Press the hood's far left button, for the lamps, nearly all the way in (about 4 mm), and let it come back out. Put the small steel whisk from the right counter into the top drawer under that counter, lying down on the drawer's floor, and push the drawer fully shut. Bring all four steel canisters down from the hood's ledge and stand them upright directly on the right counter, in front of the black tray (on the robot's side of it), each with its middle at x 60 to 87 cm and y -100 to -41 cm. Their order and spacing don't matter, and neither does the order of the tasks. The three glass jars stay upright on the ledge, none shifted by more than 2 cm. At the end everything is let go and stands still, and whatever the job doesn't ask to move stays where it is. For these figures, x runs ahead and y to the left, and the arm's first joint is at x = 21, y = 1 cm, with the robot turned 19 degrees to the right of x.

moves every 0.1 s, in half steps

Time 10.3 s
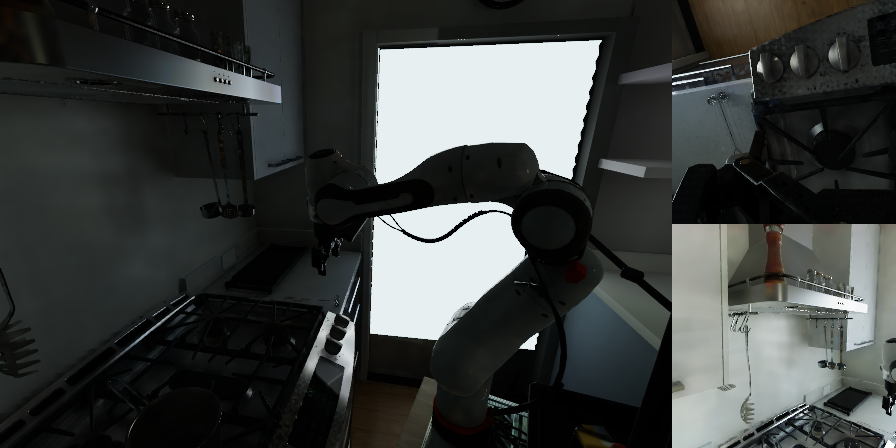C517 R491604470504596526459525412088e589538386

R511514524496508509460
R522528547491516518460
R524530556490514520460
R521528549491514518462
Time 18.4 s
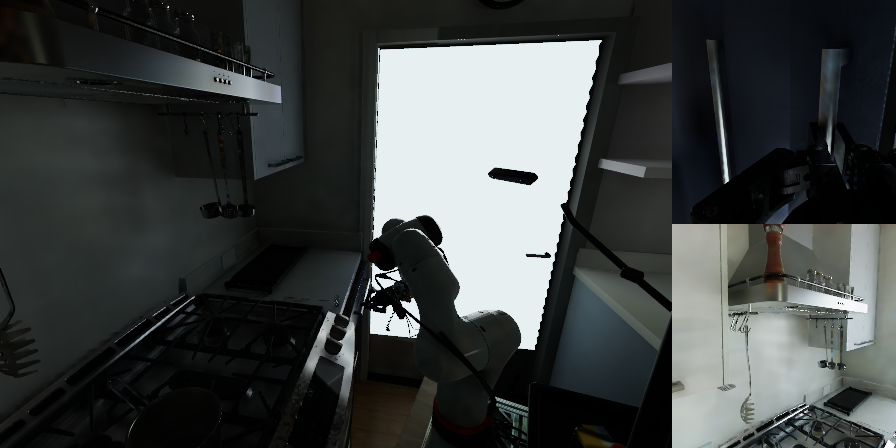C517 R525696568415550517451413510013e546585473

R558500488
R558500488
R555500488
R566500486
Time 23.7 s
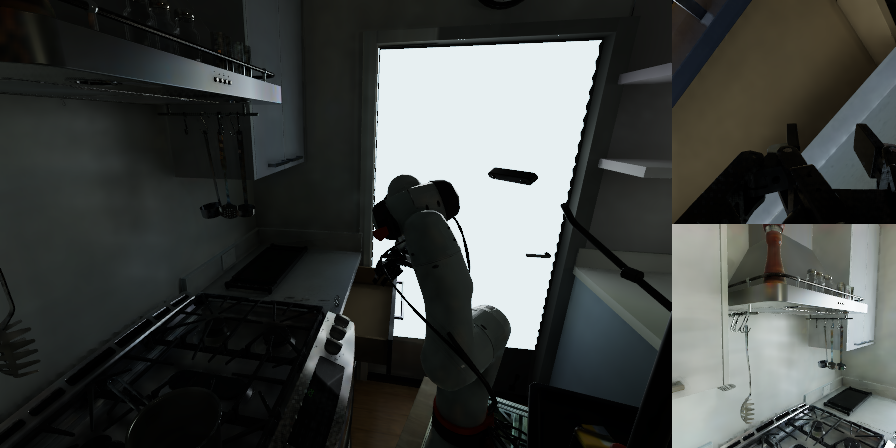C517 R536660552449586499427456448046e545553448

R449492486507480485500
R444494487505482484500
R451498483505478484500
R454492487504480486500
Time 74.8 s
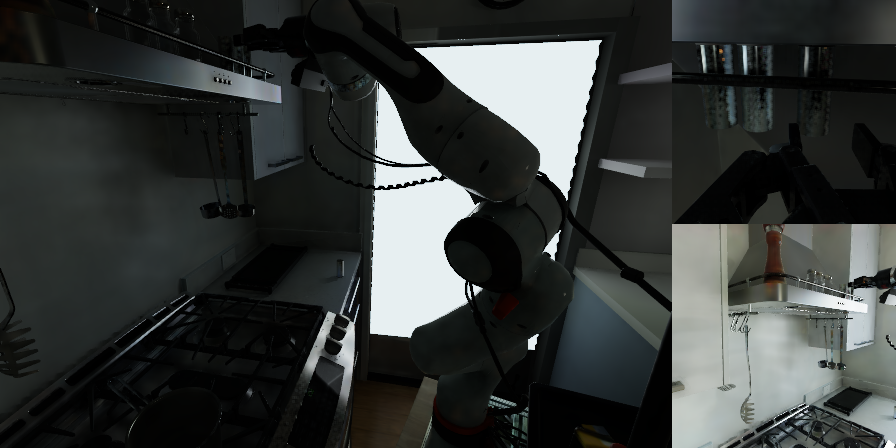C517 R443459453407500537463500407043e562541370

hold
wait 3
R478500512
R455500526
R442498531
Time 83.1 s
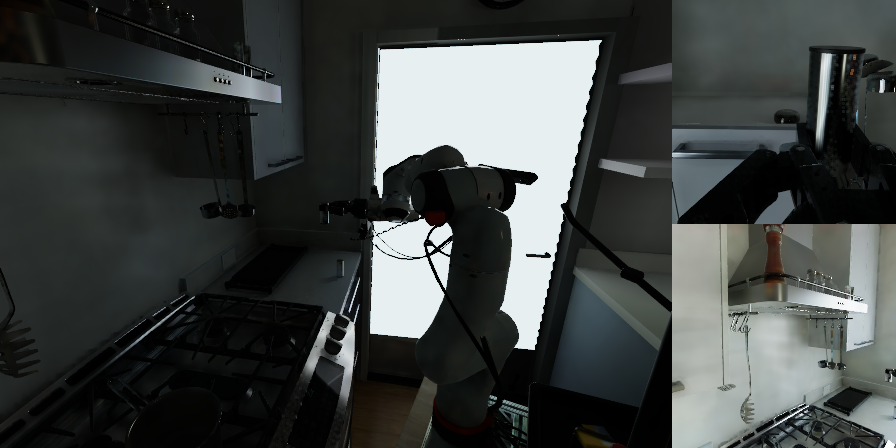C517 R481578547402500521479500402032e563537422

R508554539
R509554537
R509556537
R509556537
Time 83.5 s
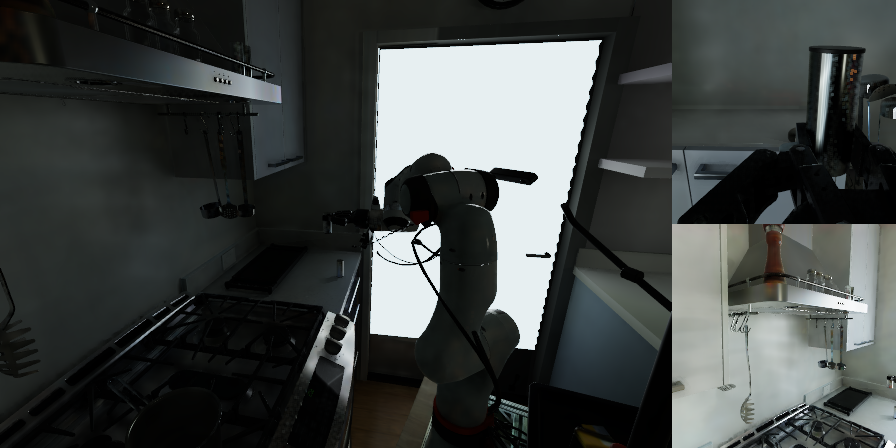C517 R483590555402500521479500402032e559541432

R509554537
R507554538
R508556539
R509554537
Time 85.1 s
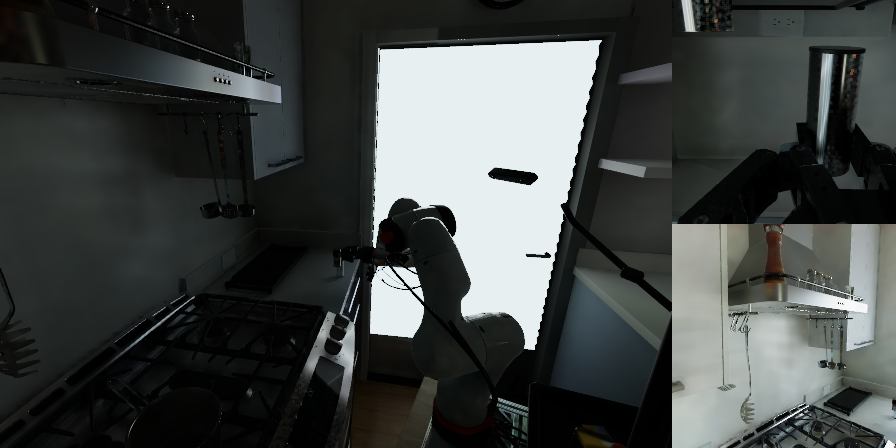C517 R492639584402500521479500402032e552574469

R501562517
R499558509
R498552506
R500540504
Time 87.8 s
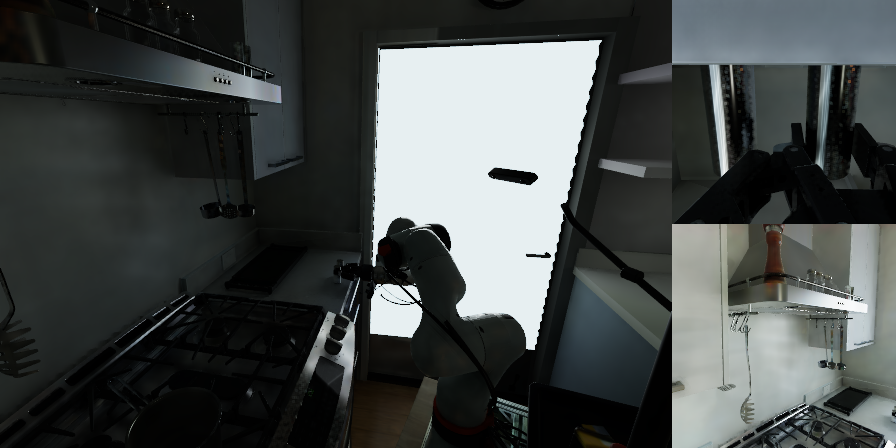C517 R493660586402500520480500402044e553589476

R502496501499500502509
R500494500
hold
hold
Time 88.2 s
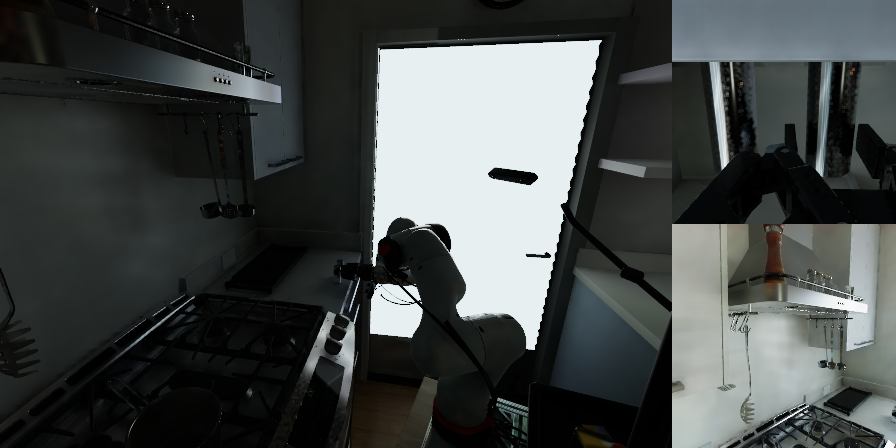C517 R493659586402500520480500402048e553587476

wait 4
R513454494
R528408490
R525380469
R508390451
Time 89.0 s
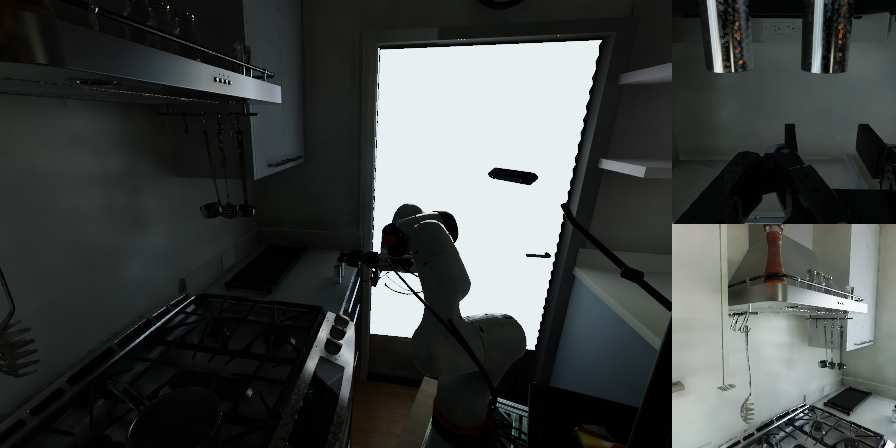C517 R497641583402499520480500402048e555575470

R485414431
R480418428
R483412427
R483412427
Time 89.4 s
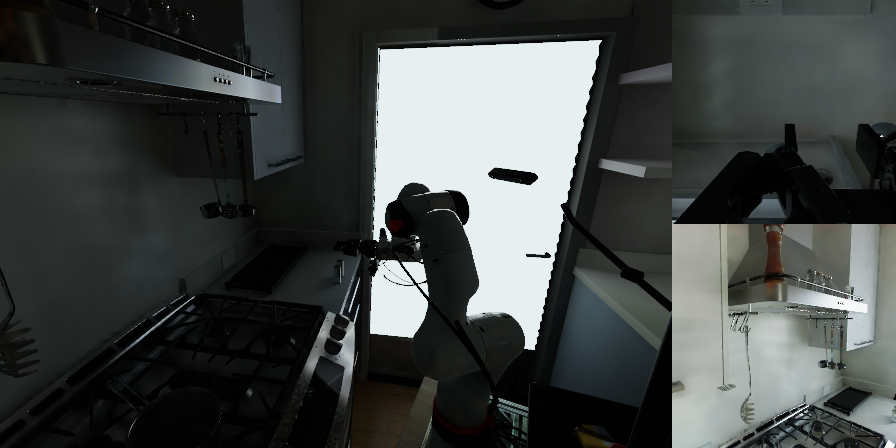C517 R493622569402499519481500402048e556557455

R483416427
R483416427
R483414427
R482412429
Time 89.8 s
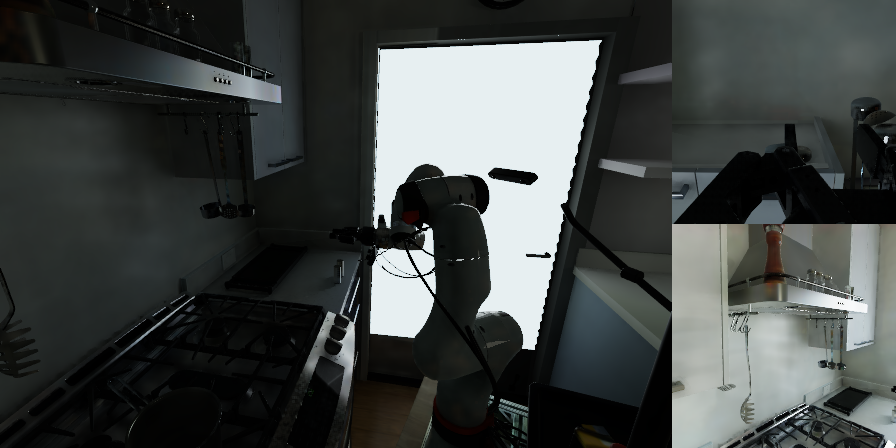C517 R489604554402499519481501402048e559544437

R482414429
R482414429
R483414427
R482414429
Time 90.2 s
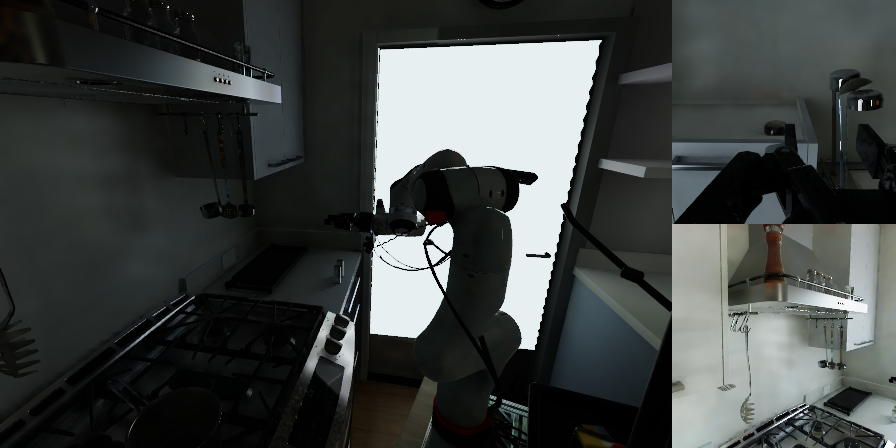C517 R485585539402499519481501402048e565536418

R482414429
R481416430
R482414429
R483414430
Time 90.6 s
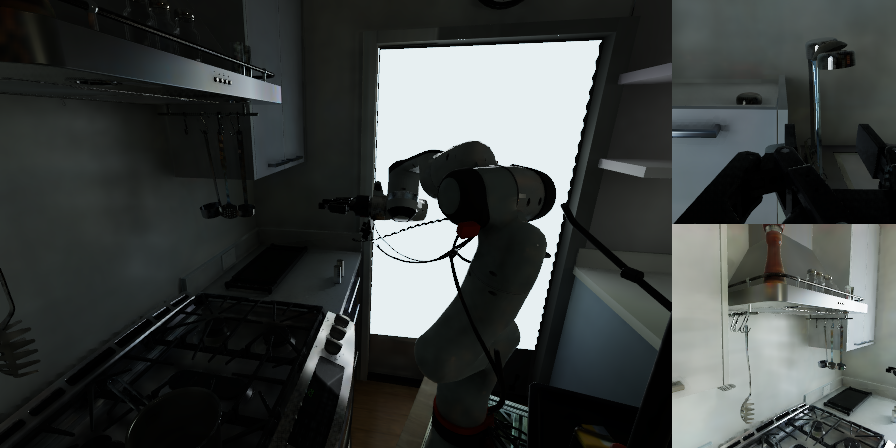C517 R481566524402499519480501402048e572535400

R483414430
R483414430
R481414430
R482412431
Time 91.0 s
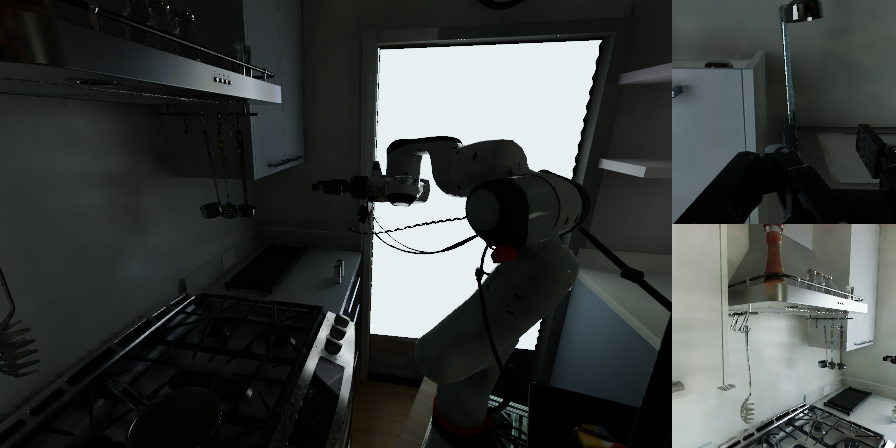C517 R477548509402499520480501402048e579537384

R482414431
R482412431
R482412431498508499500
R481412433498516499500
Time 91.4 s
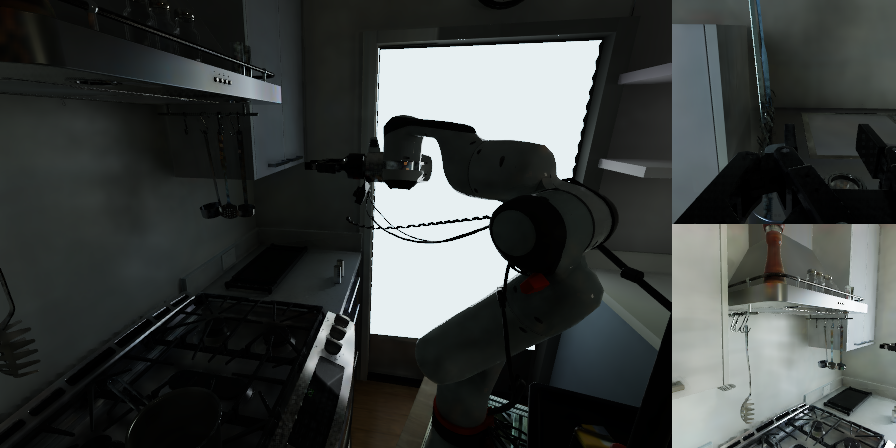C517 R473529494403500523477501403048e583541372

R481412430498522499500
R481412430497524501500
R484412437497526501500
R482412436498526499500
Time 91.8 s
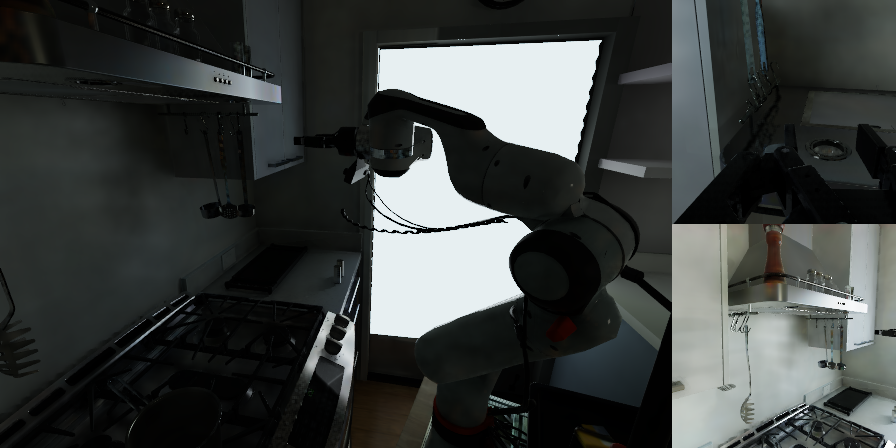C517 R469511479408500538462501408048e583547360

R483410434498526499500
R483410434497526501500
R485410435499526502500
R483410434497526501500
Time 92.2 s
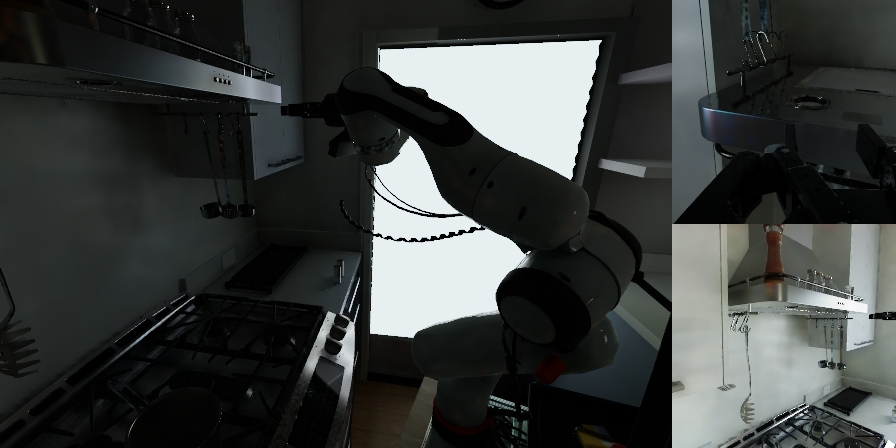C517 R465492465416499554446501416048e573553350

R485408435497526501500
R483408434497526501500
R483410439499528502500
R480410442497530501500
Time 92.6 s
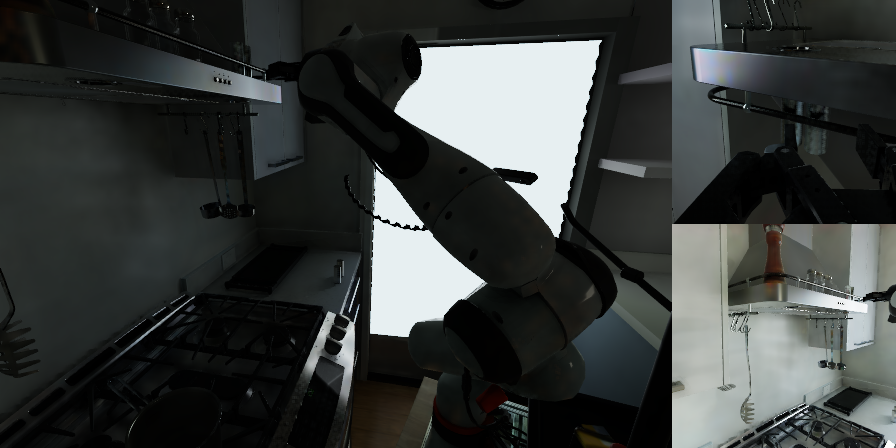C517 R461474451428499569431502428048e556559344

R462416473497524501500
R445416500497516501500
R451442528
R470468528
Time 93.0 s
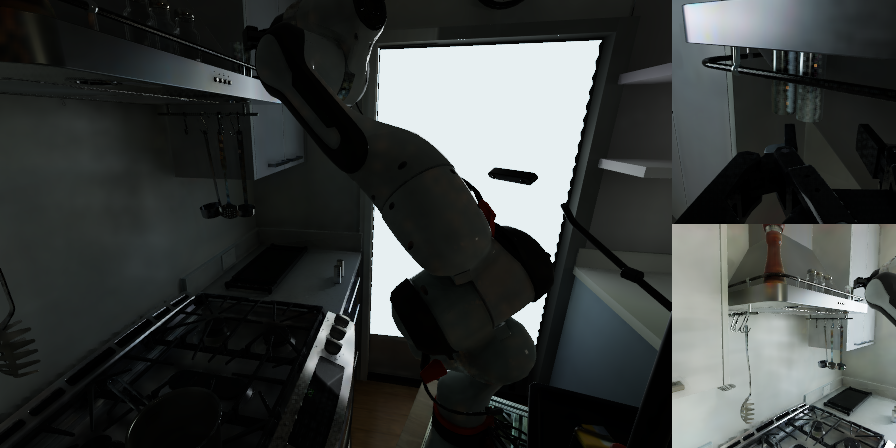C517 R451462452435501576424501435048e542556351

R483490515
R485490509
R487488513
R490488512
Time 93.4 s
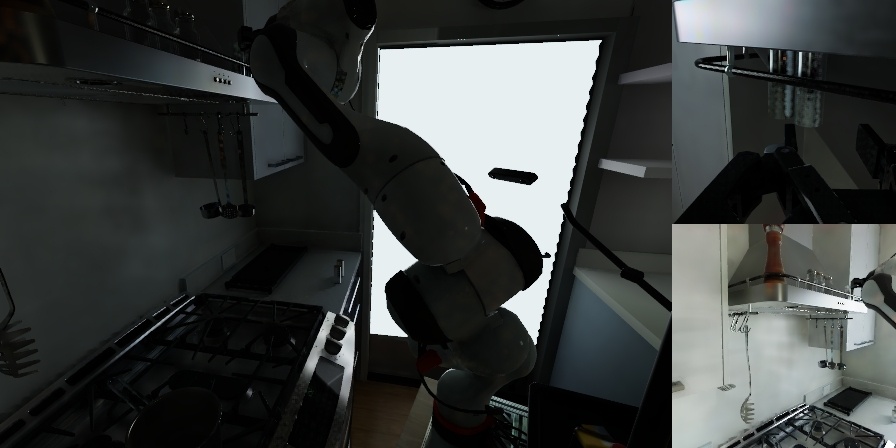C517 R448461455435501576424501435048e540554355

R492488509
R491488506
R492488509
R493490507
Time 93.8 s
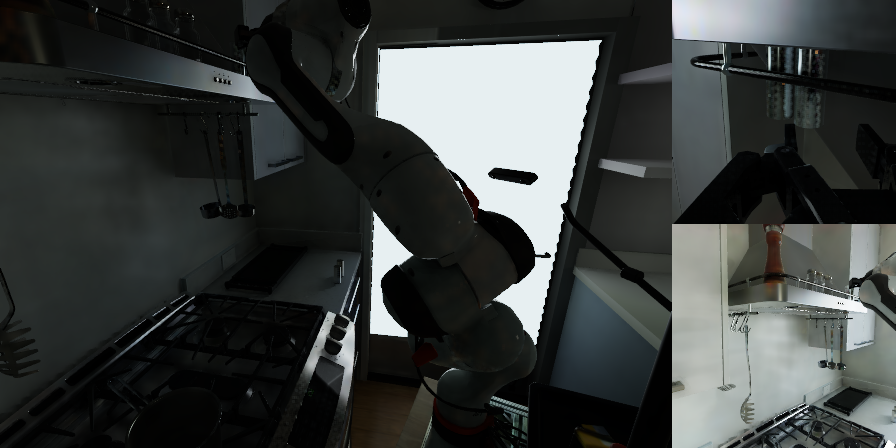C517 R446460457435501576424501435048e539553357

R498492503
R500492500
R501492498
R501494498
R501494498
R501494498
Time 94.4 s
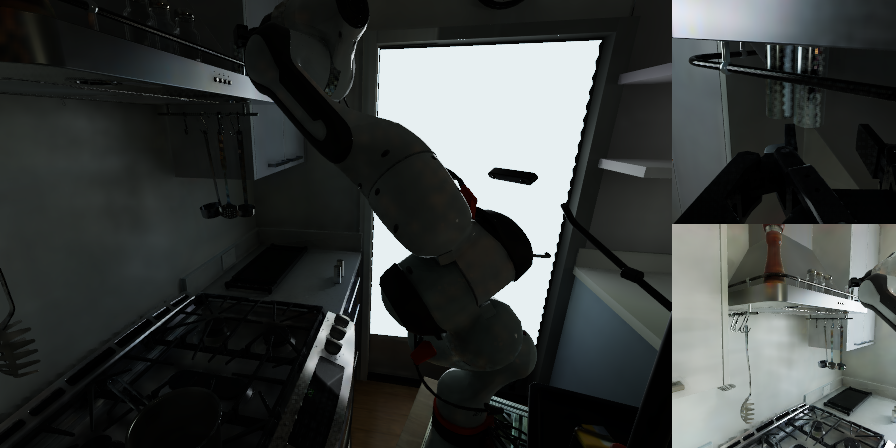C517 R446460457435500576424501435048e539553358

R503496499
hold
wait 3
R486500517
R475500539
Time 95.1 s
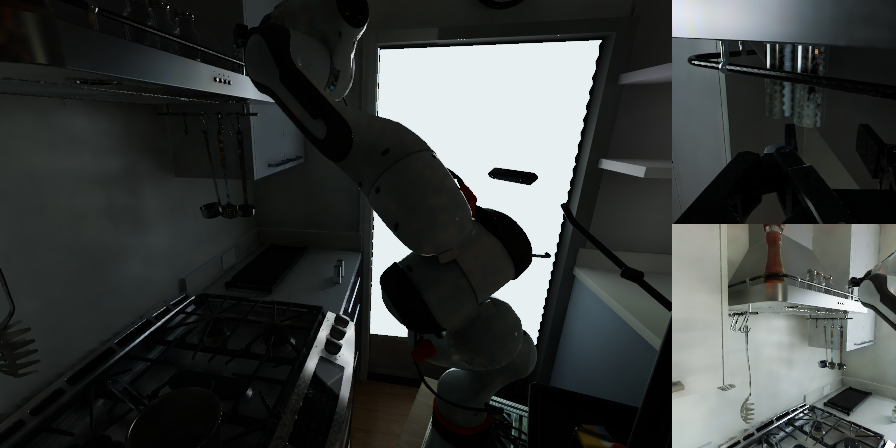C517 R444460459435501576424501435048e538552359

R466498552
R466494549
R464496537
R467496533
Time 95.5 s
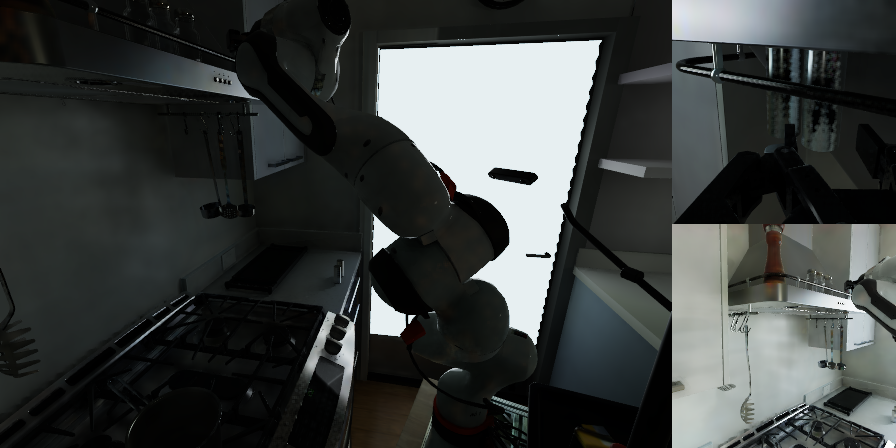C517 R438460468435500576424501435048e535550367

R475496531
R480496523
R489498510502498501460
R494498501502498501460
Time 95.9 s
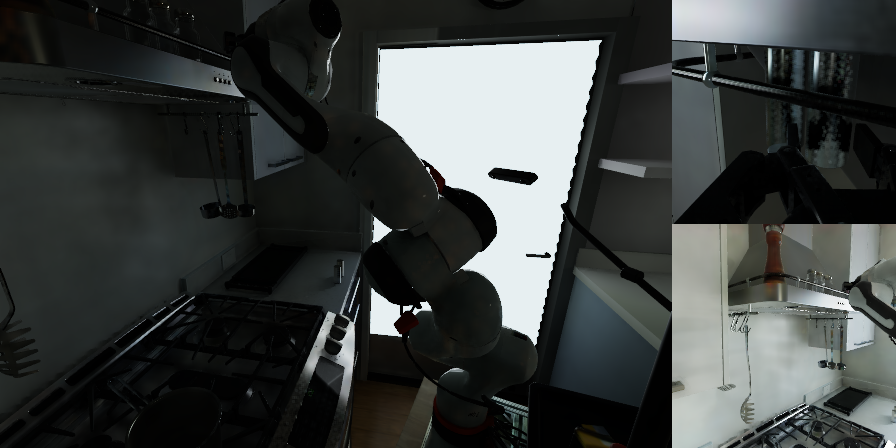C517 R435459472435500576424500435040e533548371

R498500499500500500460
R500502500498500499465
R501502503500500500470
R501502503500500500470
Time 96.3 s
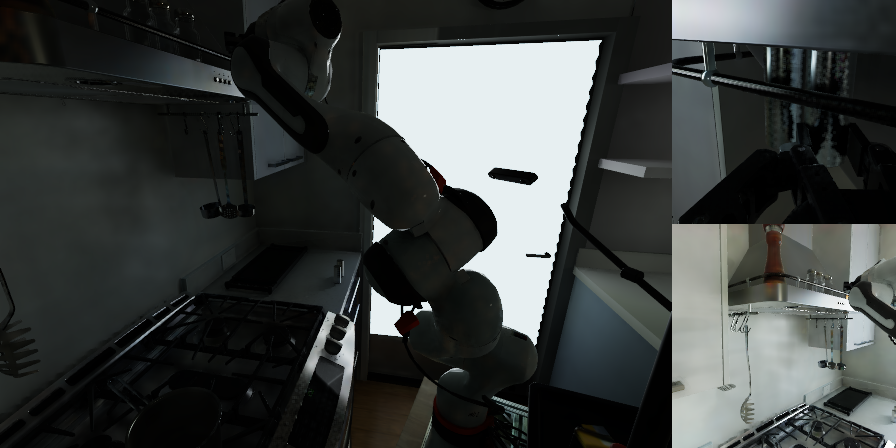C517 R435459472435499576424500435031e533548371

R499502502500500500470
hold
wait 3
R498486499
R498472499
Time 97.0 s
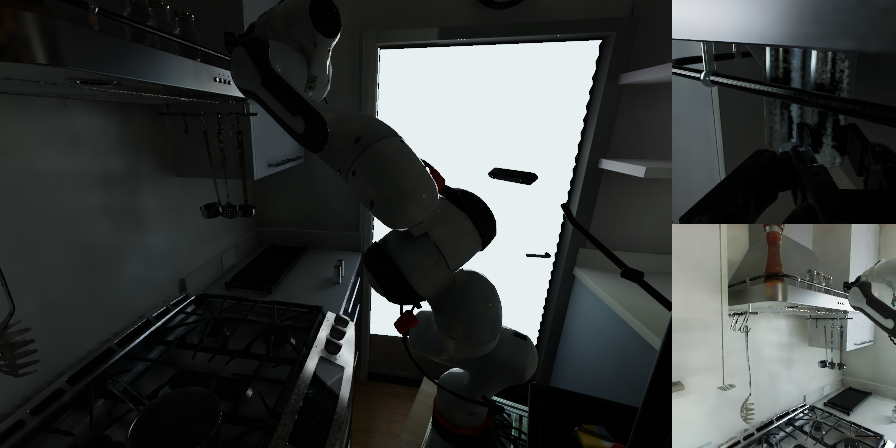C517 R434458472434500576424501434031e533548373

R502440501
R505418503
R503442502
R502476501
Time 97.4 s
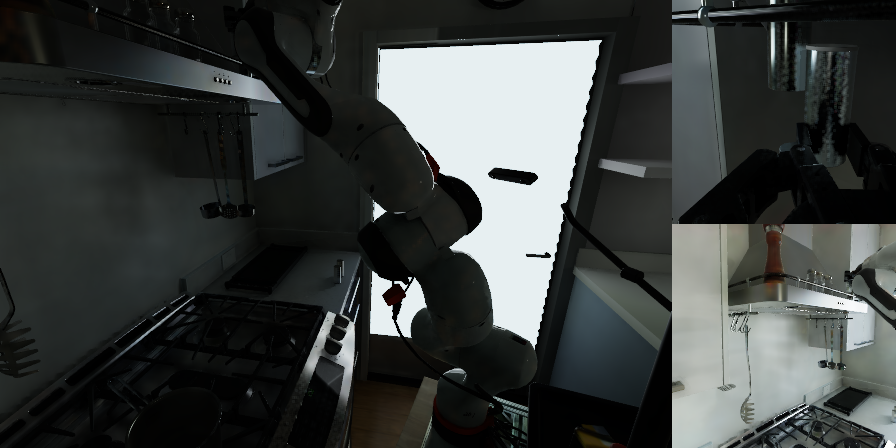C517 R435448473434500576424500434031e532545383

R497502498
R500496496
R506494499
R503496499
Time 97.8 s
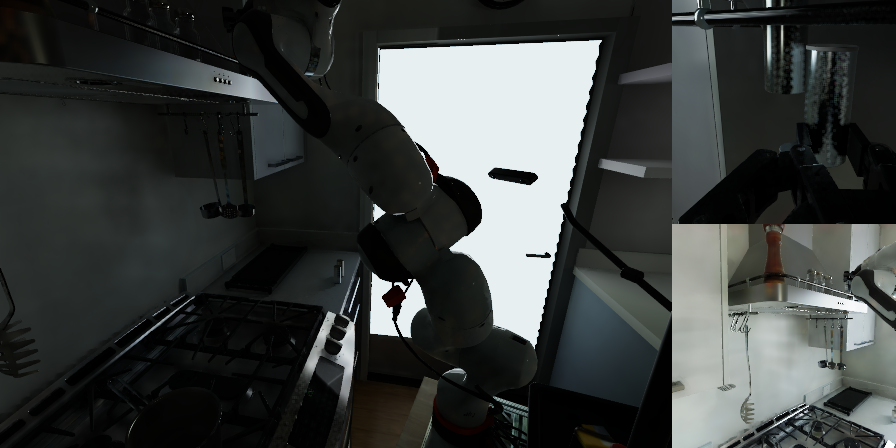C517 R434448472435500576424500435031e532545383

hold
hold
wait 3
R529494500
R558488499
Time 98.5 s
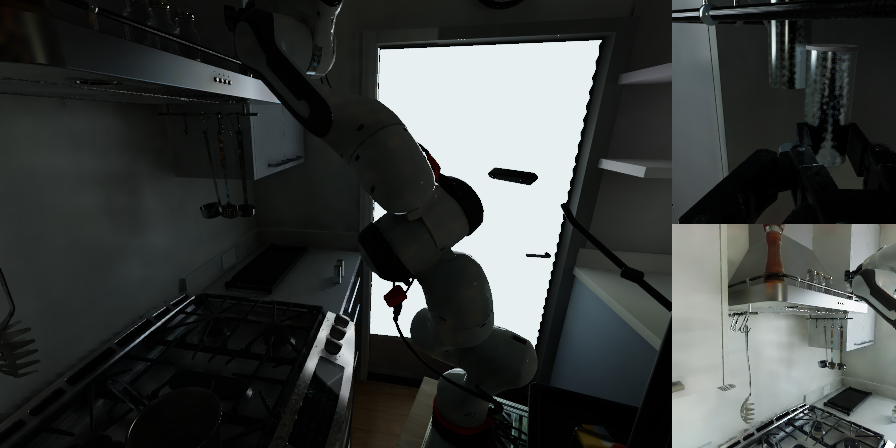C517 R438446472435499576424500435031e533545382

R576494504
R572506511
R561512516
R555526519500496500490
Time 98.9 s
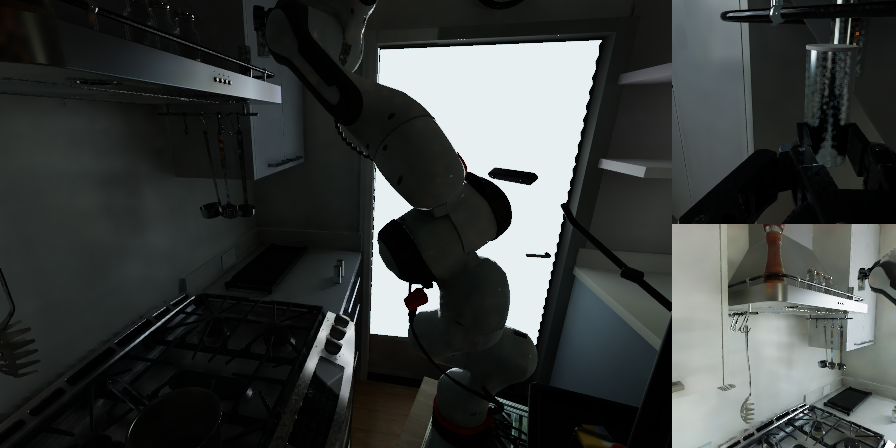C517 R451447475434500575425500434031e541543376

R547542523500490500490
R541544524500490500490
R529550526502486501490
R517556521502482501490
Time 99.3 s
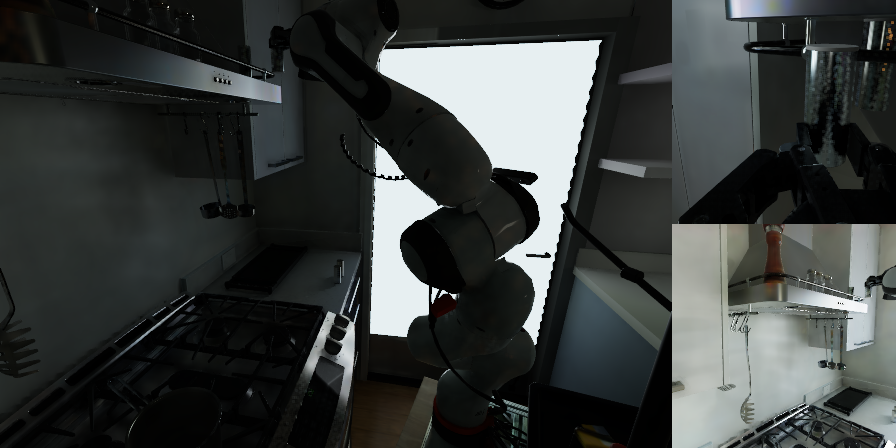C517 R458457480428500569431500428031e549542371

R518564528502480501490
R520562532500482500490
R516558527500482500490
R514560526502482501490
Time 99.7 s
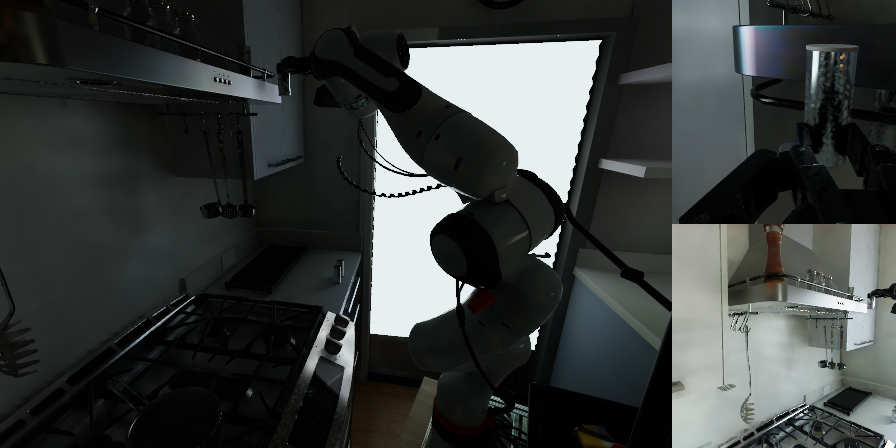C517 R460470487420501560440500420031e560540371

R516560527502482501490
R518560528501482503490
R518558528501482503490
R518560528502482501490
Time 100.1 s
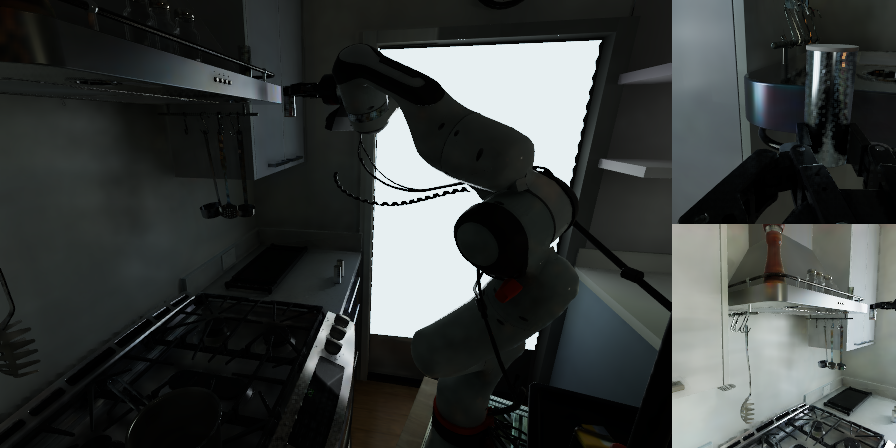C517 R462483493413501549451500413031e569539374

R518560528502482501490
R518558528501482503490
R516558530501482503490
R516556530502482501490
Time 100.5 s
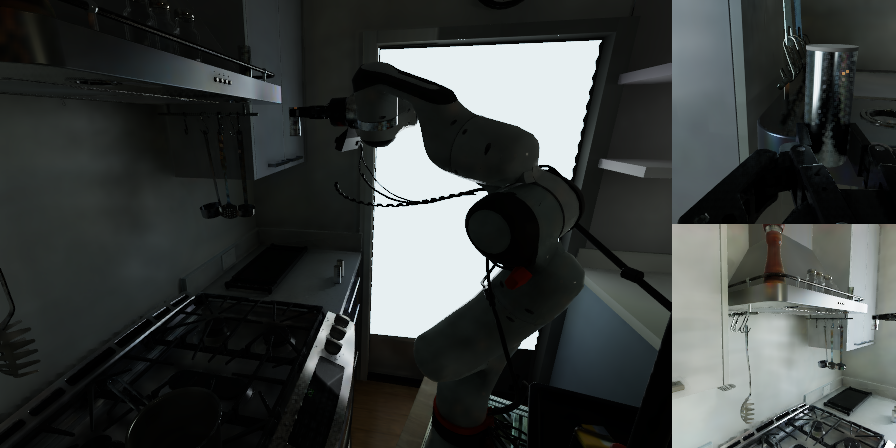C517 R465497500408501538462500408031e574538379

R518556528501482503490
R518558528501482503490
R518558528501482503490
R516556530501482503490
